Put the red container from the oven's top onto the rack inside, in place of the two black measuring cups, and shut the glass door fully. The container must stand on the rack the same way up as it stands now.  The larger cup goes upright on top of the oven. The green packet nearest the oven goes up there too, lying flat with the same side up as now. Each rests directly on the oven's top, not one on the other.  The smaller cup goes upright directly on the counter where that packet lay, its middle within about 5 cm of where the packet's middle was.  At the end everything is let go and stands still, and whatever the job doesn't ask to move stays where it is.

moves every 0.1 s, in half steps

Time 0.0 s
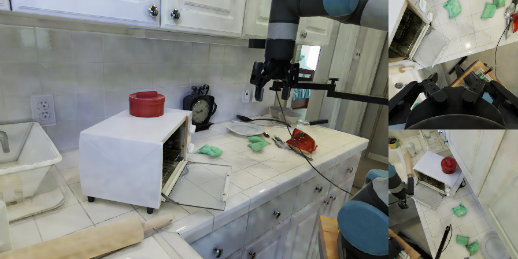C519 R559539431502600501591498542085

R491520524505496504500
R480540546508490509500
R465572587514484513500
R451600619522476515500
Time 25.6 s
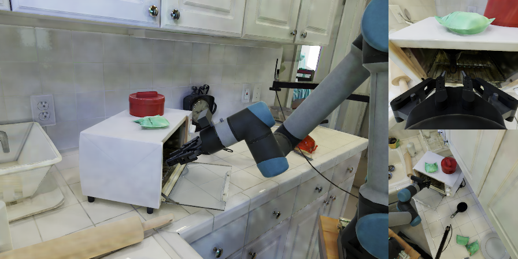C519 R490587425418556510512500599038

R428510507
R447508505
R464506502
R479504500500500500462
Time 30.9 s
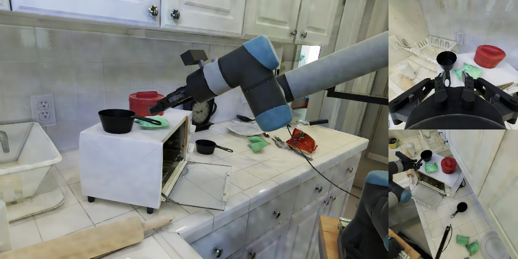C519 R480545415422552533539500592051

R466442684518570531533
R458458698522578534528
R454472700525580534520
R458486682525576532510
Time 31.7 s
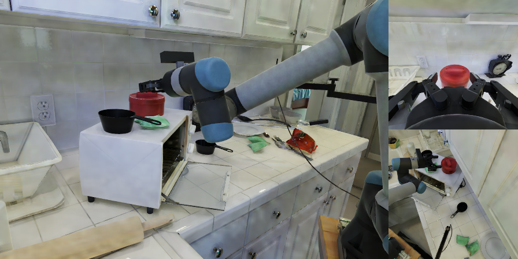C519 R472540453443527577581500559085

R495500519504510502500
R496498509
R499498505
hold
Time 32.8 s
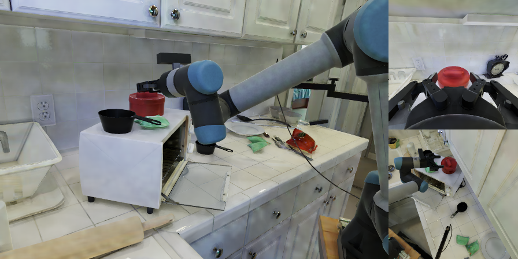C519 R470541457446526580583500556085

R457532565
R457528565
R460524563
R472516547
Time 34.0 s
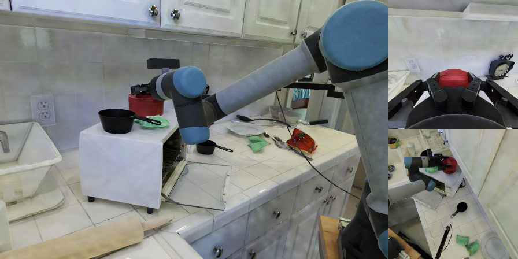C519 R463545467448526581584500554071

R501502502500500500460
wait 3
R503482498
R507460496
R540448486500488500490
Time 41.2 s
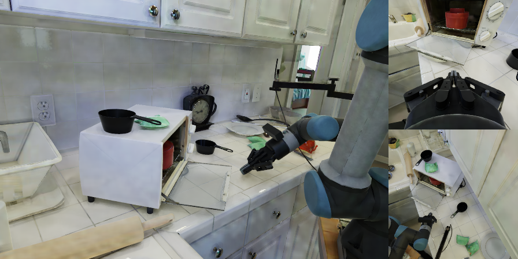C519 R550606453421558480476500597001

R463518508
R448522510
R437522511
R444510507
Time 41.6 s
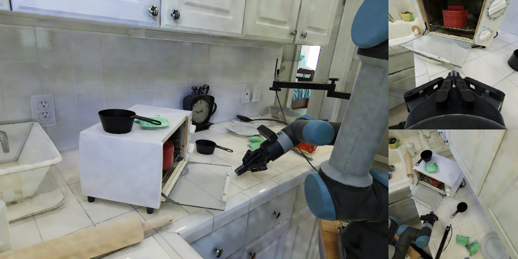C519 R546608454421559480476500597001

R453496507
R467476503
R478462501
R480442502
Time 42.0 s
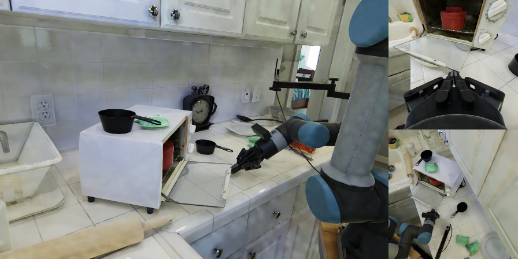C519 R541606455421559480476500597001

R480424502
R470406504499500503499
R462392506
R447384508499500505499
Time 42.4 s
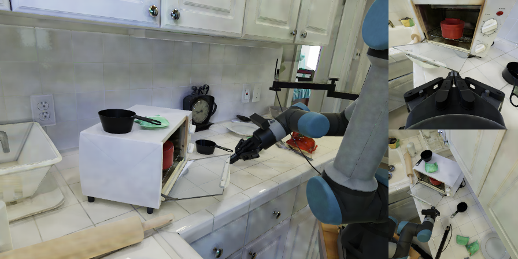C519 R538596456421558480476500597001

R433378511500500507499
R419384512500500507499
R410390513500500507499
R404404514500500507499
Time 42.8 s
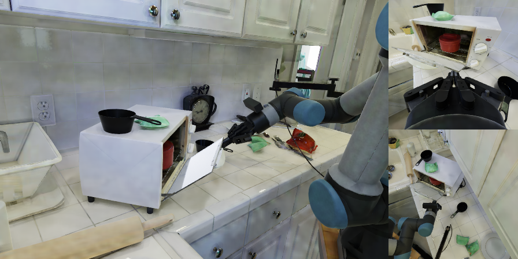C519 R529583458420556480476500597001

R402418515500500507499
R404432514499500505499
R409444514499500505499
R432460510
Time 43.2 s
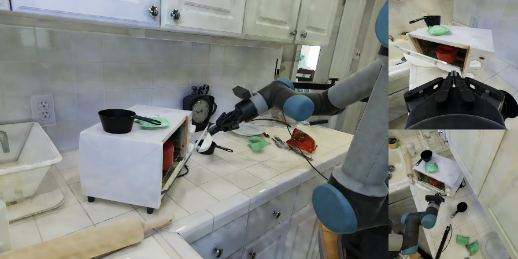C519 R520575460418554480477500597001

R453474507
R473486502
R486492499
R493496500
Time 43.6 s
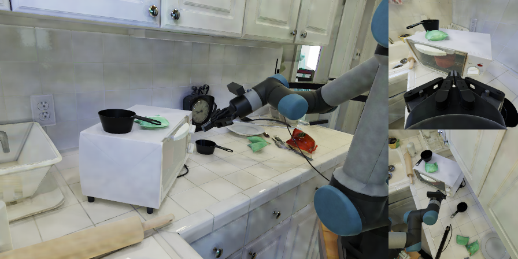C519 R514572460418553480477500597001

R495498499
hold
hold
hold
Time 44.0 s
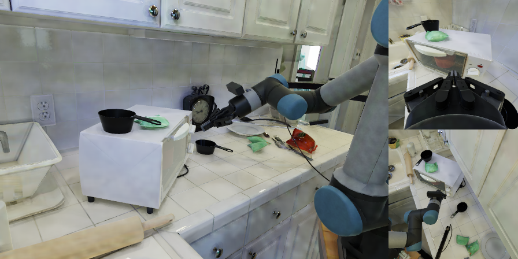C519 R514571460418553480476500597001

hold
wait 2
R525500495500500500540
R548502491500500500540
R568502486500500500540
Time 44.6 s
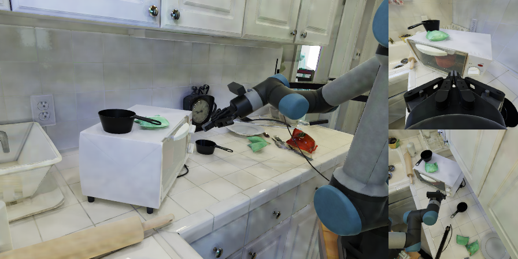C519 R516571460418553480476500597007

R581502483500500500540
R565500488500500500540
R545500490500500500540
R526500494500500500540
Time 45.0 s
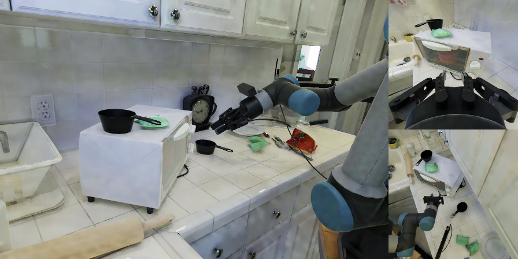C519 R523571459418553480476500597046

R514500496500500500540
R508502498500500500534
R505502497500500500521
R503502498500500500508
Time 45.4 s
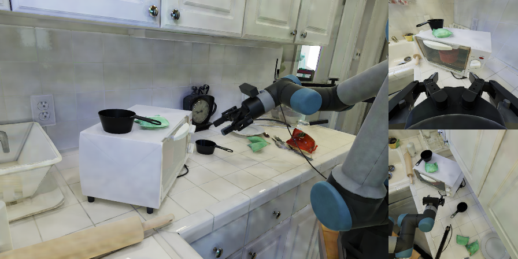C519 R525571458418553480476500597082

hold
hold
hold
hold
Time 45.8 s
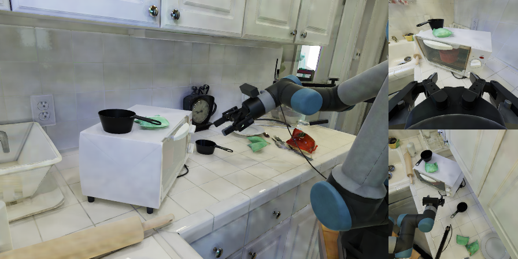C519 R525571458418553480476500597084

hold
hold
hold
hold
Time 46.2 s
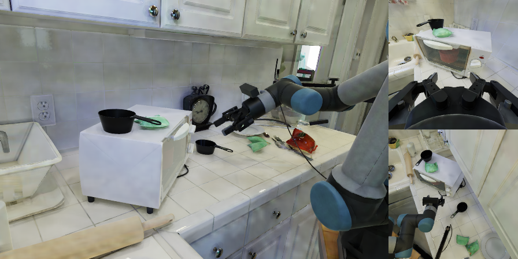C519 R525571458418553480476500597084

hold
hold
hold
hold
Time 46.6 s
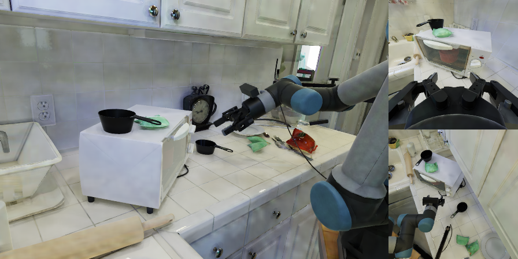C519 R525571458418553480476500597084

done
